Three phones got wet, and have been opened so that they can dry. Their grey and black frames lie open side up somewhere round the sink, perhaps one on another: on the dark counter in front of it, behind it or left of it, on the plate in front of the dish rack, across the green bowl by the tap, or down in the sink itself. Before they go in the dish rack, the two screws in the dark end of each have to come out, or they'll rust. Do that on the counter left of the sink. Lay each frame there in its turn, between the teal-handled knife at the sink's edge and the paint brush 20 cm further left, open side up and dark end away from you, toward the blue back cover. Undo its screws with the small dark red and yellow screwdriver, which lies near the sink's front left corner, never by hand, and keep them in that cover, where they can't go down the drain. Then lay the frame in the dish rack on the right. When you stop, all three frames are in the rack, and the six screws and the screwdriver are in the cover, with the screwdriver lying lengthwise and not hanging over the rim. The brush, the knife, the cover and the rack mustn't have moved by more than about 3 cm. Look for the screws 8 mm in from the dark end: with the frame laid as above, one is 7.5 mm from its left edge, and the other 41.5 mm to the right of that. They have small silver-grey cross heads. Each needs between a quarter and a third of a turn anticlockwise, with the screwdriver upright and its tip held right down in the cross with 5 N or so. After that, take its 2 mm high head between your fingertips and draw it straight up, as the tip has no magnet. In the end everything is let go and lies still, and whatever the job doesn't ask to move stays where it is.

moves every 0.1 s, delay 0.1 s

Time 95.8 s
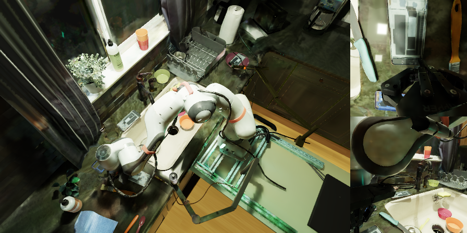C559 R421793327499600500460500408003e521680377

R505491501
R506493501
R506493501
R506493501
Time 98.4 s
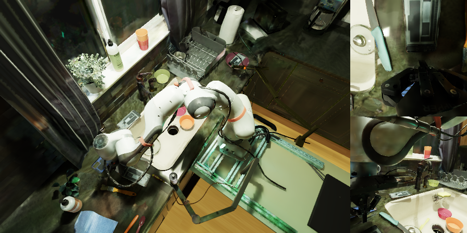C559 R416790342500600500453500412003e521679382

R472504534500505499496
R477506523500503499496
R478506520500503499496
R479506518500503499496
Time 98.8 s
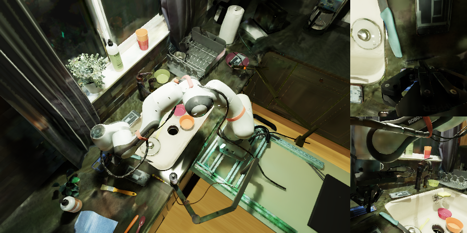C559 R411789352499600499448499414003e520681385

R480506518500503499496
R482506514
R484508513
R485510510501502499496
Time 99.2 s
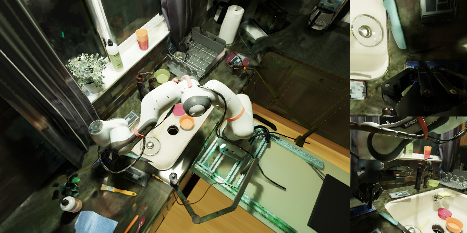C559 R408789357499600499446499416003e518683387

R486511509
R487511508
R488510506
R490511504
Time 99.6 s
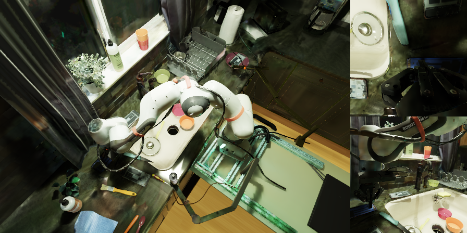C559 R407791359499600499445499417003e517684387

R491513502
R492513502
R492512501
R491509501
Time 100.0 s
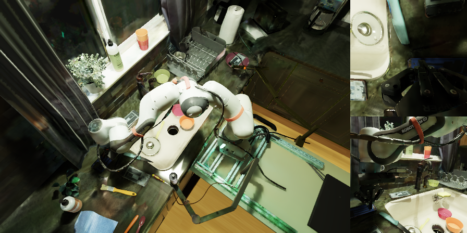C559 R407793359500600499445499417003e517685387

R491507501
R490506501
R491506501
R491506501501500500514
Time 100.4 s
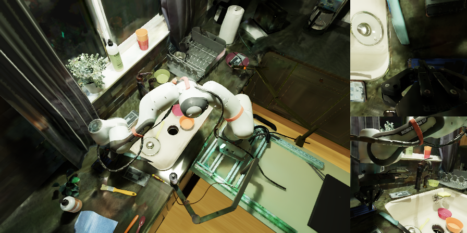C559 R406794359500600499445499417003e516687387

R493503501501500500510
R495500500501500500509
R497498500
R499497501
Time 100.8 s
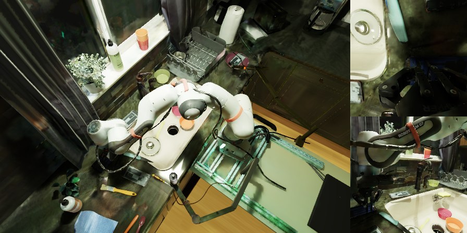C559 R404795359500600499445500417013e515689386

R500498501
R501499502
R502500502
R502500501
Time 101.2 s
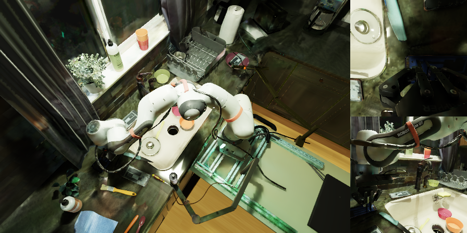C559 R404795359500600500445500417013e515688386

R502500501
R502500501
R502500501
R502500501
R502500501
R502500501
R508485496
R514470491500498500500
R524471482500497500500
R534475475500496500500
R541485471500496499540
R544493470500496499540
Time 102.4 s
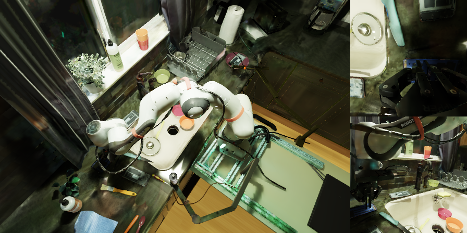C559 R409788354501600500448500414015e518683385

R543496470500497501540
R542497470500497502540
R541496470499498502540
R541495470499498502540
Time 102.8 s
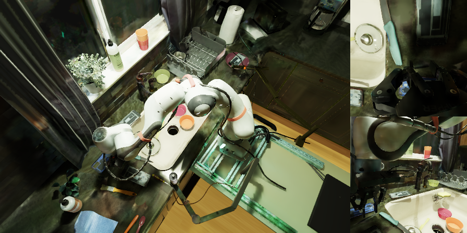C559 R421789344502600500454501411054e523676383

R540494471500498502535
R539494471500498502525
R529494479500499503515
R525494481499499503505
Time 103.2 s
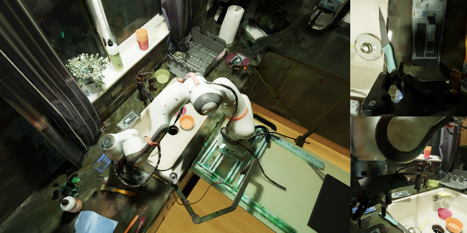C559 R431788336503600501458502409089e527671382

R521495484499500503500
R519495485499500503500
R517495485499501503500
R515495486499501503500
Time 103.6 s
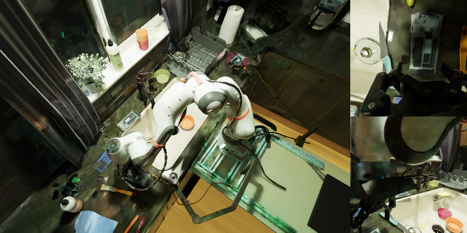C559 R437788332503600501460502408088e530668380

R512495487499501503500
R510495489499501503500
R509495489499501503500
R507495490499502503500
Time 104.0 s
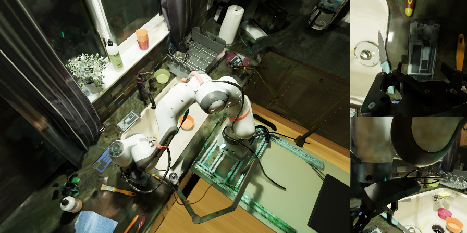C559 R440788330503600501461502408088e532667380

R507494490499502503500
R507494490499501503500
R505494492499501503500
R503495493499502503500
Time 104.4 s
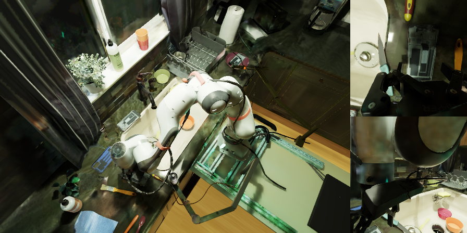C559 R442788328503600501462502408088e532666379

R501495495499502503500
R500495495499502503500
R500495495499502503500
R500495495499502503500
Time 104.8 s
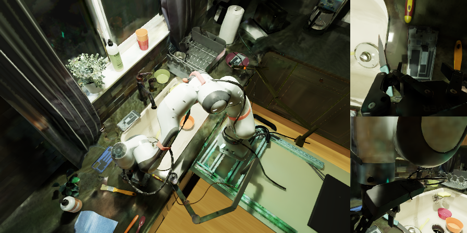C559 R442788328502600501462502408088e533666379

R501496496499502502500
R501497497
R501498499
hold
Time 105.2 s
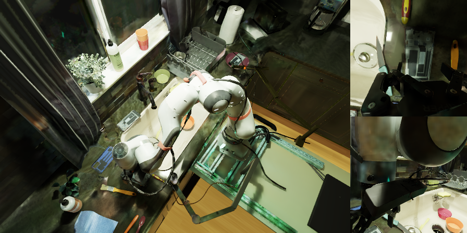C559 R442787327501600500460500408088e534665379

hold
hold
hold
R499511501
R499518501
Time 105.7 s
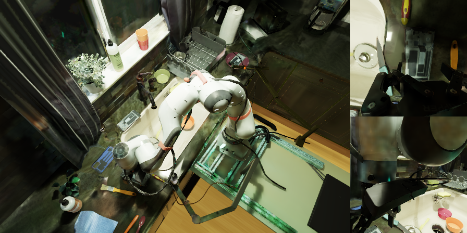C559 R443787327500600500460500408088e534665379

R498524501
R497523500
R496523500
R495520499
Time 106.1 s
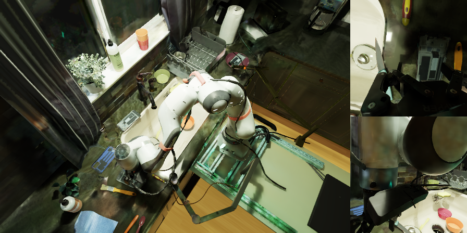C559 R444792327501600500460500408088e533666379

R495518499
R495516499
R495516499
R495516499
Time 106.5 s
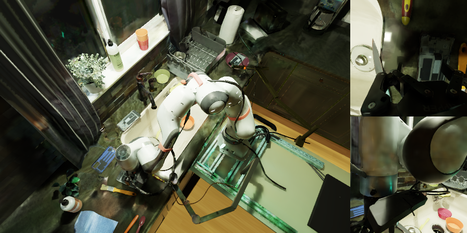C559 R443795327501600499460500408088e531668379

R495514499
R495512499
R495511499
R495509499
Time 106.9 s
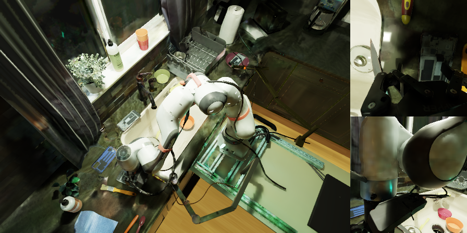C559 R443797327501600499460500408088e530668379

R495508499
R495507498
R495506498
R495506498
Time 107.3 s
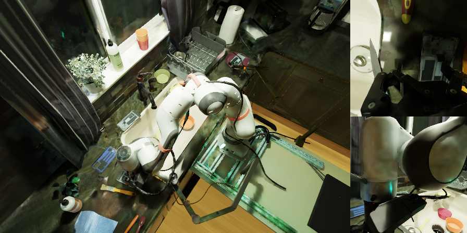C559 R443798328501600499460500408088e530669379

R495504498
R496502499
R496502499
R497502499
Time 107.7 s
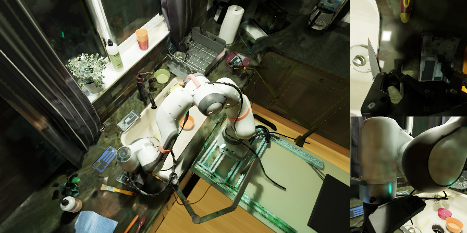C559 R443799327500600500460500408088e529669379

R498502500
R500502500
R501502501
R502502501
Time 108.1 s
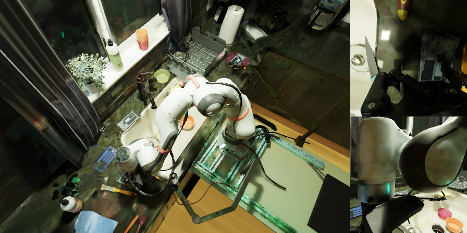C559 R442799327500600499460499408088e529670379

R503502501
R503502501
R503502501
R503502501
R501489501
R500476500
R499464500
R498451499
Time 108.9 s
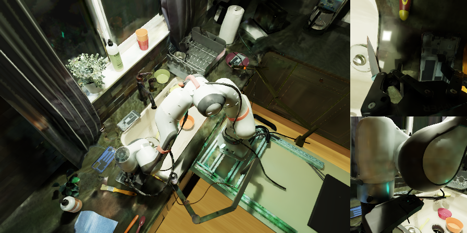C559 R442798327502600501460502408088e529669378

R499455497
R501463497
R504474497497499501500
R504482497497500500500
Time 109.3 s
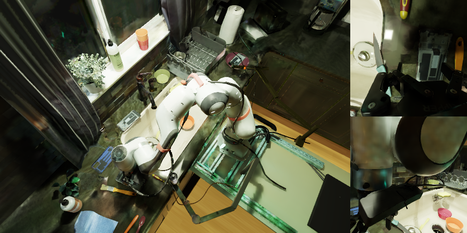C559 R440790327500600503460503408088e531667378

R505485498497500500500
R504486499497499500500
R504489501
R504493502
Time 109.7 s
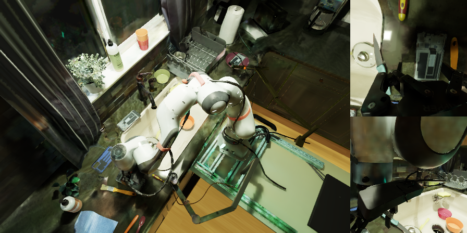C559 R440787326500600500460500408088e533666379

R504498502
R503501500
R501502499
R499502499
